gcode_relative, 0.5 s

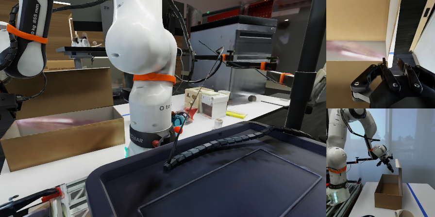R 424 358 165, 57 -5 -82, 9 100 1, 38. Camera -372 213 376, 79 -54 -31, -56 -83 0

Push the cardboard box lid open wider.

G91 G1 X-10.5 Y-56.3 Z57.5 A-0.5 B9.2 C-0.8 S37.5
